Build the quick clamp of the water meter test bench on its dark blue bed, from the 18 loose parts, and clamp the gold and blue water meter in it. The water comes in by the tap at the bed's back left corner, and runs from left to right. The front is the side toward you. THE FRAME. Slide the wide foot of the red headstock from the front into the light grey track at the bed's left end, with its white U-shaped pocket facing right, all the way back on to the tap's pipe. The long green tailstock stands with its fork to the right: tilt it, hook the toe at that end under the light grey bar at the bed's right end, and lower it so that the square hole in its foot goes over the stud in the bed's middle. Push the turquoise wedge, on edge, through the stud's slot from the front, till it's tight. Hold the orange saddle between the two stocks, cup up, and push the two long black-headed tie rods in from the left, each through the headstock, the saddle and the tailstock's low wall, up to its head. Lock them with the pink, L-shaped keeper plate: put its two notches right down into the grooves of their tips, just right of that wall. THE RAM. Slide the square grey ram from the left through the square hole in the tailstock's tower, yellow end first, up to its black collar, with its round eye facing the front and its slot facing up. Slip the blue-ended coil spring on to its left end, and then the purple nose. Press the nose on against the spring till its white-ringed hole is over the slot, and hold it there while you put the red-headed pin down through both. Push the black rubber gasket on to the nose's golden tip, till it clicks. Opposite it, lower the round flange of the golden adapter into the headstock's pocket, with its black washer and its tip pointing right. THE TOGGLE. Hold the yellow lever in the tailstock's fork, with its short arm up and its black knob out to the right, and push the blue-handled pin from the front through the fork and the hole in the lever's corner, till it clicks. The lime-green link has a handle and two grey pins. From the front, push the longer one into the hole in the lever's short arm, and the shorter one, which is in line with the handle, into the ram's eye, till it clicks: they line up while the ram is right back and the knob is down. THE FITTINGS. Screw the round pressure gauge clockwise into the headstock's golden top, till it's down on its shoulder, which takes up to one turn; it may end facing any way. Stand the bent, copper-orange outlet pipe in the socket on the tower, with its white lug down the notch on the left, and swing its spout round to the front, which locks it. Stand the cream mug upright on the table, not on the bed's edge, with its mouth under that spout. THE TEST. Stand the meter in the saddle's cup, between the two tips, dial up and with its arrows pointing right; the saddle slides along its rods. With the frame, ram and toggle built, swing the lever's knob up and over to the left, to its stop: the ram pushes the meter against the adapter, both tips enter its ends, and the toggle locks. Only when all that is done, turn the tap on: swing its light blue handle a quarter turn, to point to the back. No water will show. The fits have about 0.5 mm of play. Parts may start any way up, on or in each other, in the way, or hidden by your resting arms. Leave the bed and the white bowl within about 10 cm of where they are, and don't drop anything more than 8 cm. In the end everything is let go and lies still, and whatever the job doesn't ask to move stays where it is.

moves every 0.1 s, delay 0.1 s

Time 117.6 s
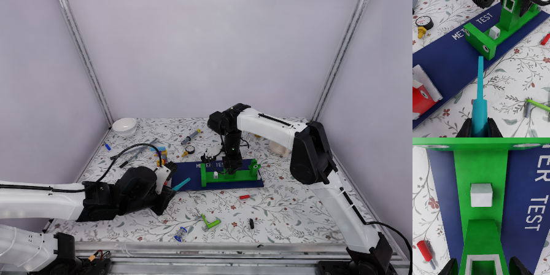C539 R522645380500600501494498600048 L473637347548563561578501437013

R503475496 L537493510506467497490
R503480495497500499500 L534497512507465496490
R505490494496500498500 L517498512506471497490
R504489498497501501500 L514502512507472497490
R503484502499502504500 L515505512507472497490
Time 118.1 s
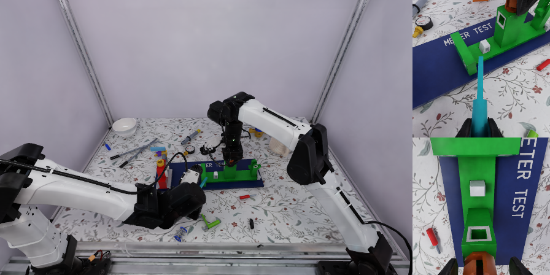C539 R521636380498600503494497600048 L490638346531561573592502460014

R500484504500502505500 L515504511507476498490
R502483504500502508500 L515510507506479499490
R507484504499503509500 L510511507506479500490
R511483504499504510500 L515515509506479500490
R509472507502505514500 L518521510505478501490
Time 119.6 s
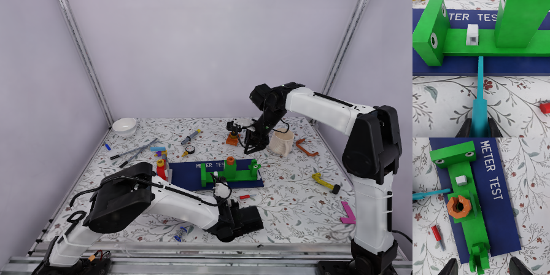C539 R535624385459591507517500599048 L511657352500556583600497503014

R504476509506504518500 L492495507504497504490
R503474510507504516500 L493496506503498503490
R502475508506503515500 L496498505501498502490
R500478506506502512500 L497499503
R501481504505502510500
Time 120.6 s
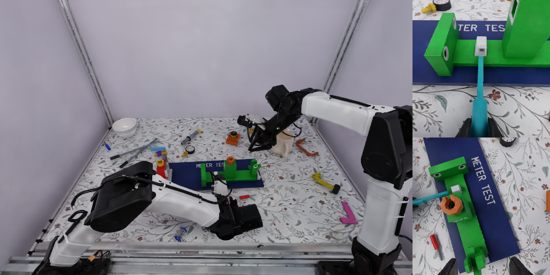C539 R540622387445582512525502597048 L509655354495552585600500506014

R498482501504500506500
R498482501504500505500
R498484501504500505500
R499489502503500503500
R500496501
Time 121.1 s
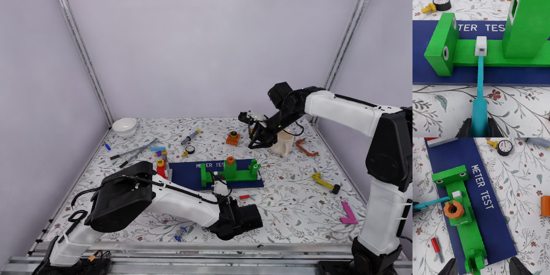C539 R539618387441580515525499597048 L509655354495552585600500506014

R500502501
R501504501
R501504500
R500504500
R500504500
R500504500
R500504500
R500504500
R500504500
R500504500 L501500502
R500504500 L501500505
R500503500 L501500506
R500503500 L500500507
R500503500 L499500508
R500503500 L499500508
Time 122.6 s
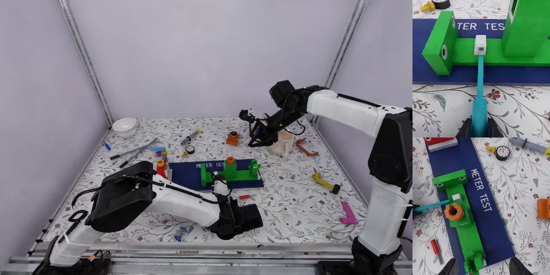C539 R539617388440579516525499597048 L509656354495553585600500506014

R500502500 L500500507
L499500505
L499500504
L499500504
L499500504
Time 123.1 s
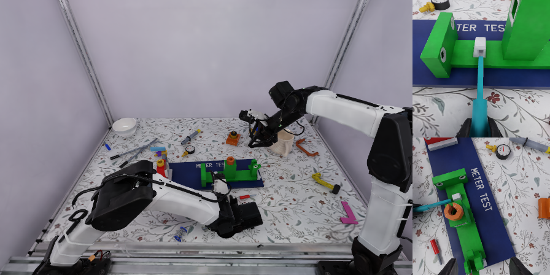C539 R539617388440579516525499597048 L509656355495553585600500506014

L498501504
L498501503
L498501501
L498501499
L498501499
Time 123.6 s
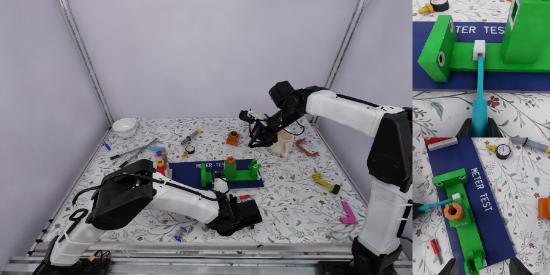C539 R539618388441579516525499597048 L509656356495553585600500506014

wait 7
L501499500
L501498501
L501498502
L501498502
L501498503
L501498504
L501498504
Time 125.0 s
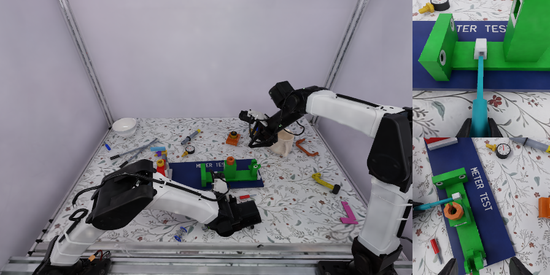C539 R539618388441579516525499597048 L509656356495553585600501505014

L501498504
L500498504
L500498504
L500498504
L500498503
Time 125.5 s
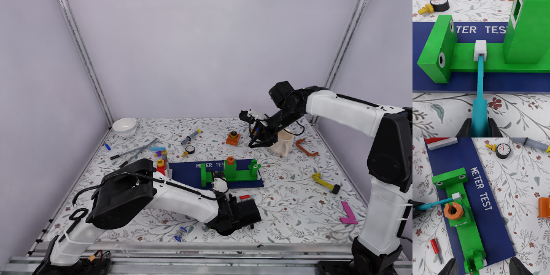C539 R539618388441579516525499597048 L509656357495553585600501505014

hold
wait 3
L501499502501500500490
L501499504502501500490
L501499506
L500499509
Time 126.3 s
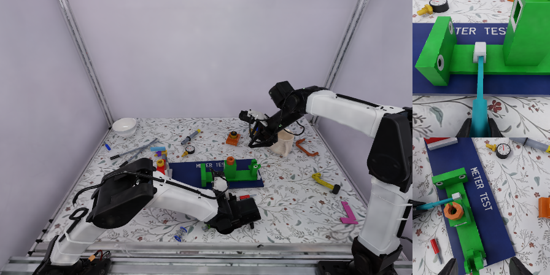C539 R539618388441579516525499597048 L509656358495553585600501505014

L500498508
L500498508
L499498506500499499490
L500498504
L500498502
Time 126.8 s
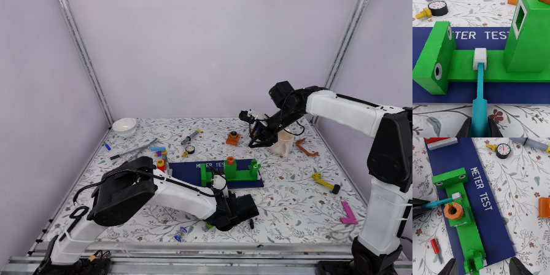C539 R539618388441579516525499597048 L509657361495552585600501505014

L500498502
L500498502
L500498502
L500498502
L500498502
L500498501
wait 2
L500498503
L501497506
L501497509
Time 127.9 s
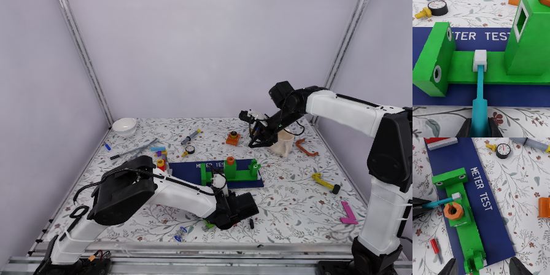C539 R539618388441579516525499597048 L509656362495552585600500506014

L501497511
L500498512
L499499513
L499499511
L499499510503500500490
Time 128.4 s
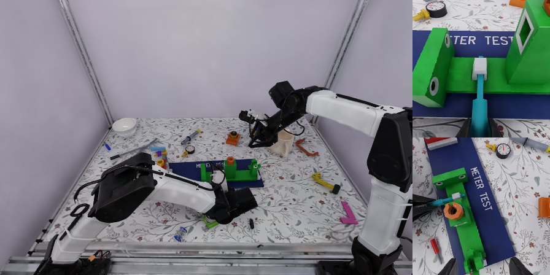C539 R539618388441579516525499597048 L508656365495554584600500506014

L498499510504499500490
L497497512505498500490
L496496514505498499490
L495496516506497499490
L495495518506496498490
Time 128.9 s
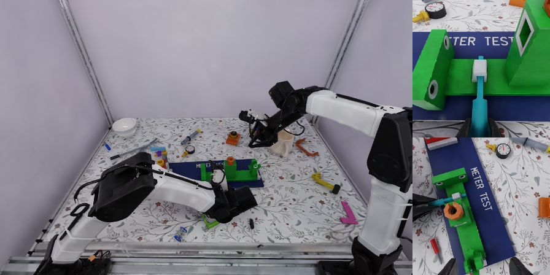C539 R539618388441579516525499597048 L508656365495554584600501505014

L495495517506496498490
L495495517506496498490
L495495517506496498490
L495495517506496498490
L495495517506496498490
L495495517506496498490
L495495517506496497490
L495495517506496497490
L495495516506496497490
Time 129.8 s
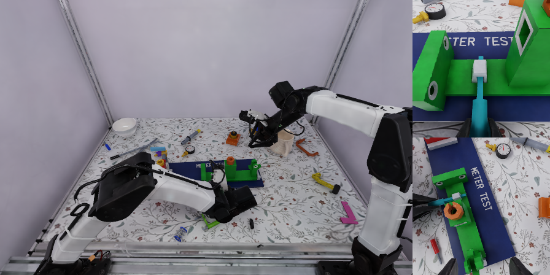C539 R539618388441579516525499597048 L508656365495554584600502505014

L495495516506496497490
L495495516505496498490
L495495515505496498490
L495495515505496498490
L495495515505496498490
L495495515505496498490
L495495515505496498490
L495495515505496498490
L495495515505496498490
L495495515505496498490
L495495515505496498490
L495495514505496498490
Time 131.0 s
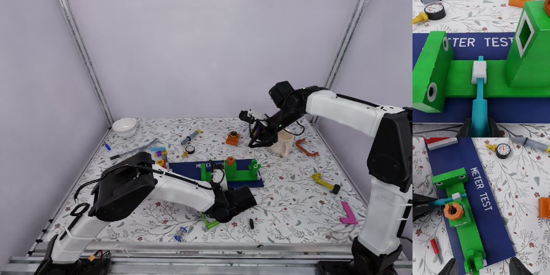C539 R539618388441579516525499597048 L508656366495553584600502504014

L497496511504497498490
L497498509504497498490
L497498509504498498490
L497497510504497498490
L496497512504497498490
L495496513504497498490
L495494515505496498490
L494494516505495498490
L493493518505495498490
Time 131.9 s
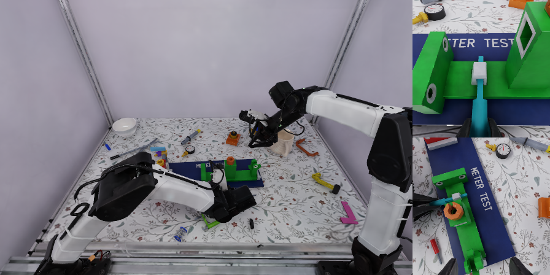C539 R539618388441579516525499597048 L508656366496553585600501505014

L493493518505495498490
L493493517505495498490
L493493517505495498490
L493493517505495498490
L493493517505495498490
L493493517505495498490
L493493517505495498490
L493493517505495498490
L493493517505495498490
L493493517505495498490
L493493517505495498490
L493493517505495498490
L493493517505495498490
R500504508501505502500 L497497507502498499490
R500508515502509503500 L501500498500501500490
R500508515502509503500 L501500498500501500518
R501509510501507502500 L500500499500500500518
R502507506501505501500 L500500499500500500516
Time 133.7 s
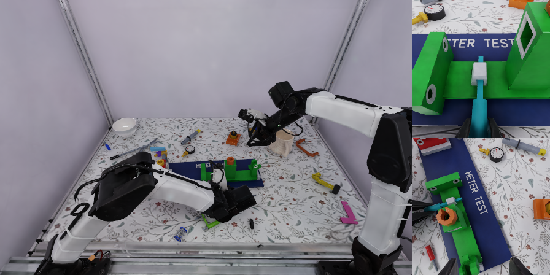C539 R539618390440577520529498596048 L508656367495553585600501505022

R503506503500503500500 L502501494
R504507501 L507501487499503501500
R504506500 L508501485499504501500
R503506500 L508501486499504501500
R503507513502509502500 L505498481
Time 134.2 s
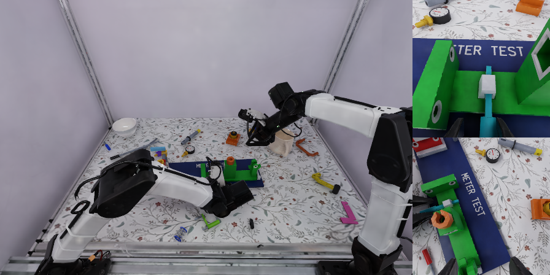C539 R538619391440577521531498595048 L506656370493553585600500508030

R502507527506517504500 L502494476499501501500
R500510538508523507500 L498489473
R497507546511526509500 L496483473
R495503551512527511505 L500477477500499499500
R493504553513528512505 L505473479500501497500
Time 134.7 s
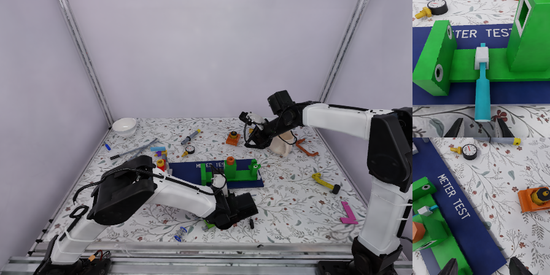C539 R540626399443574536550497586049 L508657360495554584600504504030

R493508552512528512500 L499467483499503497500
R493515551511527512500 L489464485498505497500
R492515546509524511500 L475463491497507498500
R492511543510522510500 L465467495495509499500
R493508539509520509500 L465473498494511500500
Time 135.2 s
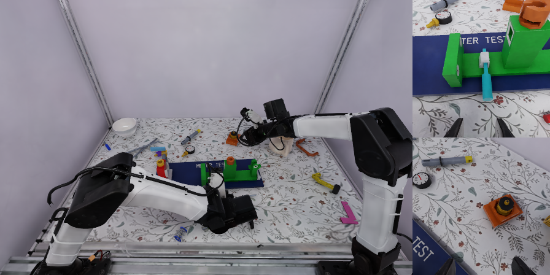C539 R539632415451563560575496566053 L505645353500554584600502498030

R494507537509519508500 L465478502494513500500
R494508535509517507500 L465482505493513501500
R493507535509516507500 L465484505493514501500
R491503532509513506500 L466485505493515501500
R489498530509510505500 L465487503493516502500
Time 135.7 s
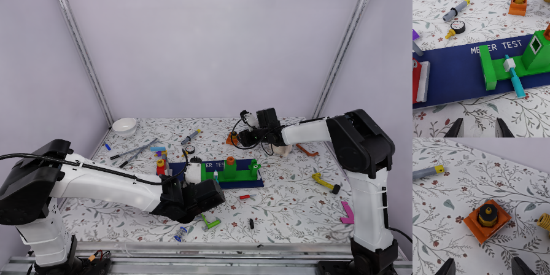C539 R539641425461558572587499549053 L488635353509558581599504486030

R488496528508508504500 L463489502492516504500
R489492522507505504500 L476494501493513503500
R489495519506504503500 L477495501493514503500
R490497516505503502500 L473498500493515504500
R489499517505502501500 L464498500492516504500
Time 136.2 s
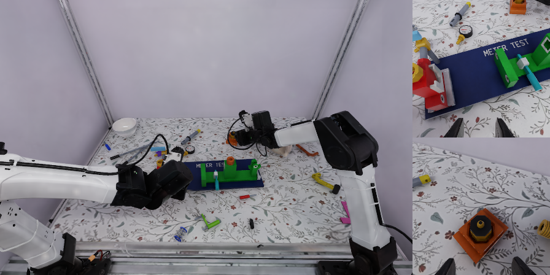C539 R538644431465554577591500541053 L475628355518562576596505473030

R489497514505501501500 L461491501492517502500
R490495510504501501500 L463490499492519502500
R491492508504500501500 L466495497491520504500
R491489508505500501500 L466498496491521505500
R491490508505500501500 L467500495490522505500
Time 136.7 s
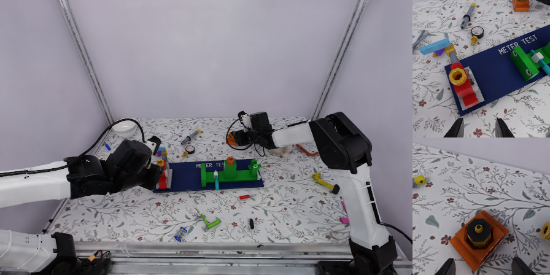C539 R538646433466554577592501540053 L457620358527565571592504461030

R491490507505500501500 L468500493490522504500
R492492506504500501500 L470499492490523503500
R495495504 L475498491491523501500
R499499502 L482495492492522500500
R502501501 L489490493494521498500
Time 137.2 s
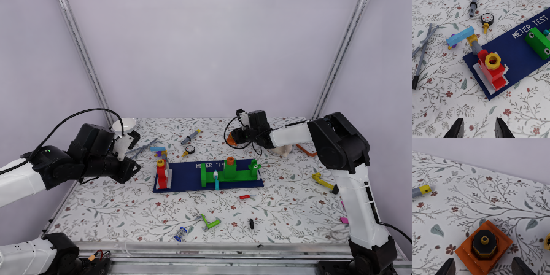C539 R535643435465550579591500540053 L439618359531573561586505450030

R502502500 L496489494496520497500
R502502500 L498490495496517496500
R502502500 L502493495497515496500
R501502500 L503494497497512496500
L504495499498509496500
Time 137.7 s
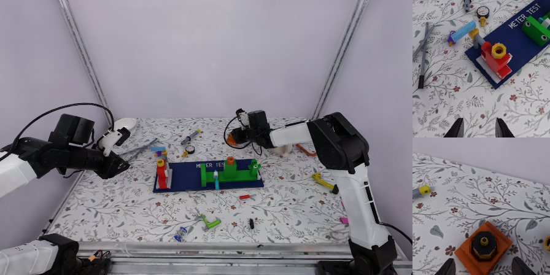C539 R535643435465550579592500540053 L433615359538575554579504439030

L503494502499507496500
L502493503499506495500
L501493504500505495500
L502493504500504495500
L505494503500505495500
